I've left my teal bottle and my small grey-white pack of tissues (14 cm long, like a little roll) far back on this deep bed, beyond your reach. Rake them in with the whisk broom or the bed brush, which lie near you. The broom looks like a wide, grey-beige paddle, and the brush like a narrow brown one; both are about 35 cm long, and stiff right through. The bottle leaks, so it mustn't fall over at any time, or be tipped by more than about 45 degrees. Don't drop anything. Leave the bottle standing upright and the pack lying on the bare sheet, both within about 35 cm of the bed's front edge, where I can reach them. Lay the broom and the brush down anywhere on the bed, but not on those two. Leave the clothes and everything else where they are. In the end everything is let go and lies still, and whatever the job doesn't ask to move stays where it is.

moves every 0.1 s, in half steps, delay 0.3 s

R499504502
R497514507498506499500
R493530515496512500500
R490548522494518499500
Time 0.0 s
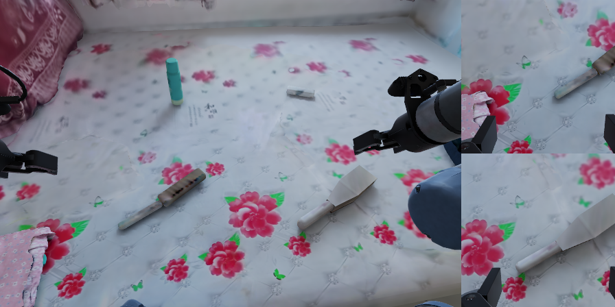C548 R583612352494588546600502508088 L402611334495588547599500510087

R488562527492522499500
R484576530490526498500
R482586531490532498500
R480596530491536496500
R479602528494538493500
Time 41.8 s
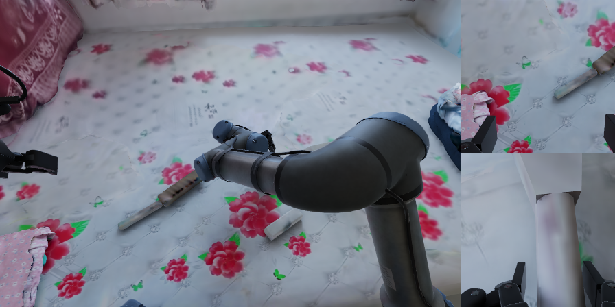C548 R549705414567574510515499401050 L402611334495588547599500510087

R518498469502512501490
R516496470500512500490
R516498470500512500490
R517498472500510500490
R518498471500510500490
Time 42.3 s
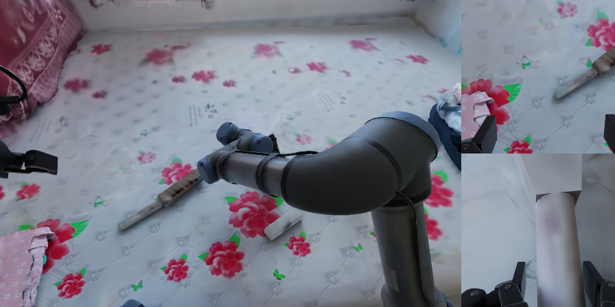C548 R553705407567574505507500400050 L402611334495588547599500510087

R516496470500512500490
R515496467500512500490
R515498467500514500490
R517498468500512500490
R515498472500512500490
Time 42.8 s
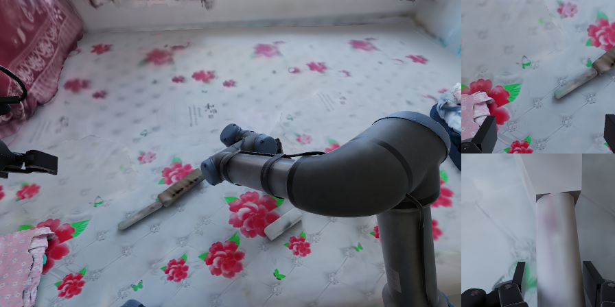C548 R556705401568574499499500400050 L402611334495588547599500510087

R514498469500512500490
R512498468500512500490
R513498466500514500490
R512498468500512500490
R510498493499508502490
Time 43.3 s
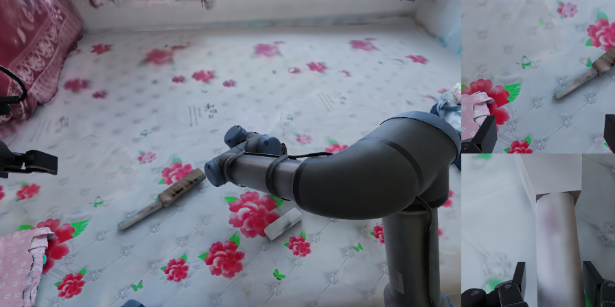C548 R559705394567574493489500401050 L402611334495588547599500510087

R506500516
R503500532
R501502531
R503500532
R503502532
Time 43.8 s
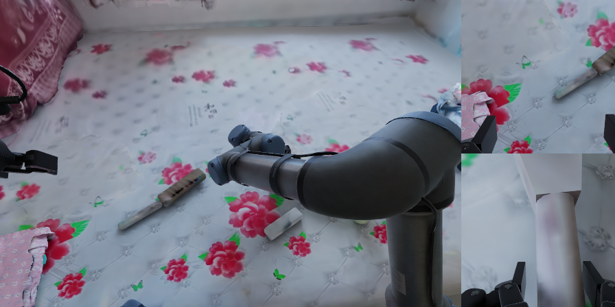C548 R561705392566574488483500401050 L402611334495588547599500510087

R504500521501500498539
R502500510501500498539
R502498501500500500539
R500500500500500500531
R500500500500500500518
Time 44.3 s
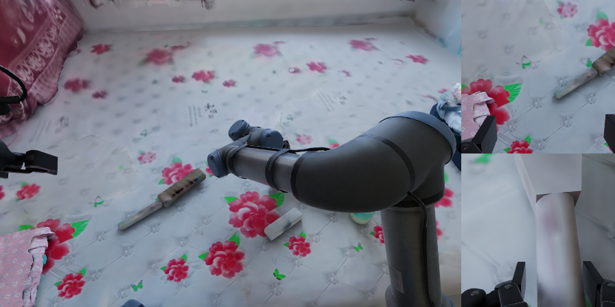C548 R561706398566574488483500401053 L402611334495588547599500510087

R500498500500502500505
hold
hold
hold
hold
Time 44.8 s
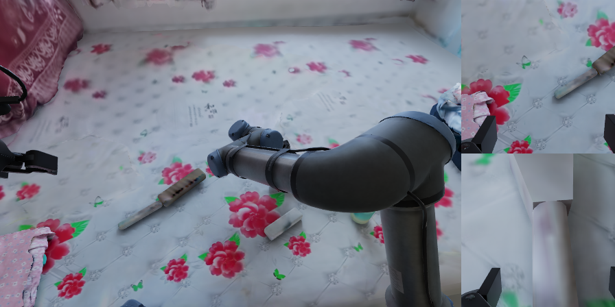C548 R562706398566574488482500402088 L402611334495588547599500510087

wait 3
R500488500
R497476501
R495466502
R494464504
R493468501
R493468501
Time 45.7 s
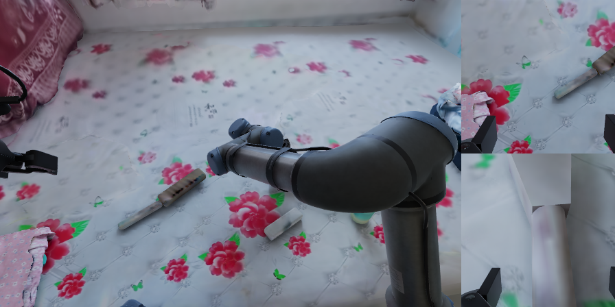C548 R562704398566574487482499402088 L402611334495588547599500510087

R493466501
R494464504
R492462503
R493468501
R493466501
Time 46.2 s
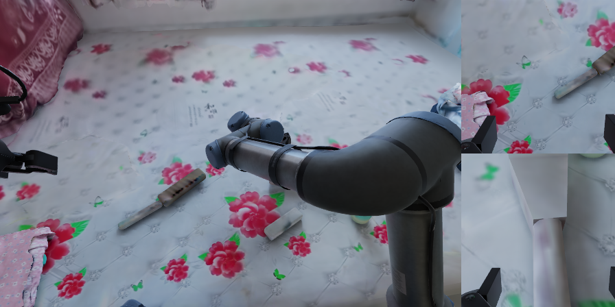C548 R561697398566574487482499402088 L402611334495588547599500510087

R495466502
R493462501
R493464501
R493468501
R493468501
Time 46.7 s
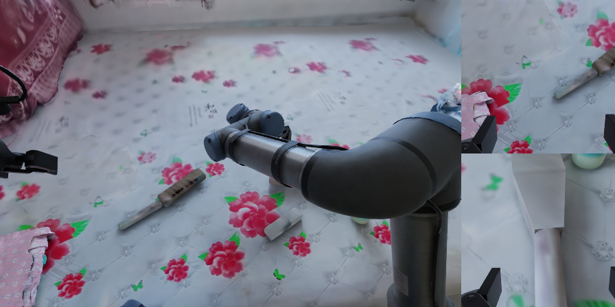C548 R560690399566574487482499402088 L402611334495588547599500510087

R493466501
R493462501
R493464501
R493464501
R495468502
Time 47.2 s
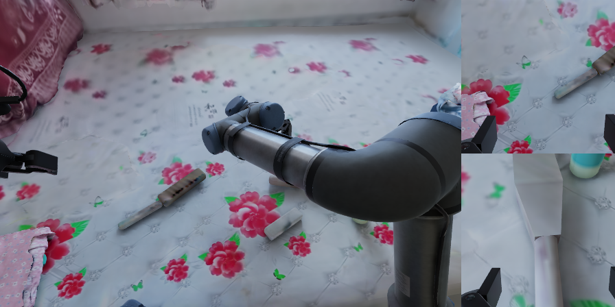C548 R559683399566574487482499402088 L402611334495588547599500510087

R496478500
R497490501
R497496501
hold
hold
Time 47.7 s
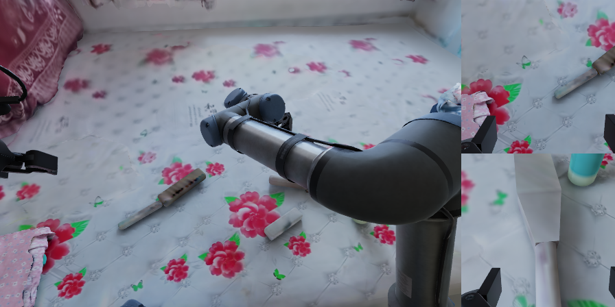C548 R558677399566574487482499402088 L402611334495588547599500510087

hold
hold
hold
hold
hold
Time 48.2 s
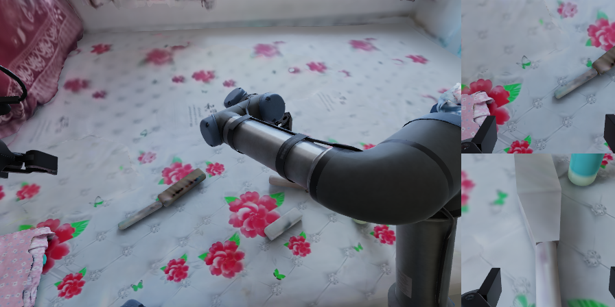C548 R558677399566574487482499402088 L402611334495588547599500510087

hold
hold
hold
hold
hold
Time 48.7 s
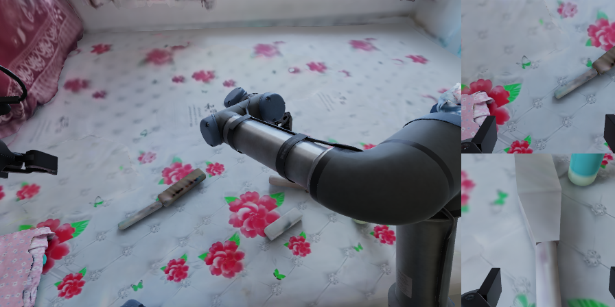C548 R558676399566574488482500402088 L402611334495588547599500510087

hold
hold
hold
hold
hold
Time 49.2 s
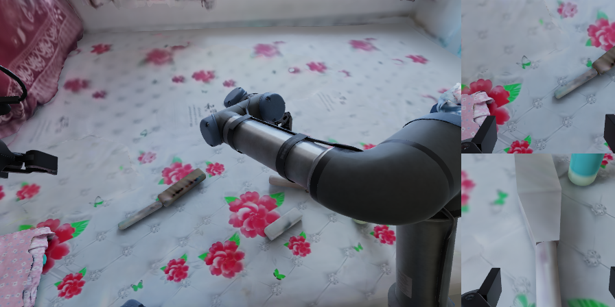C548 R558676399566574488482500402088 L402611334495588547599500510087

done
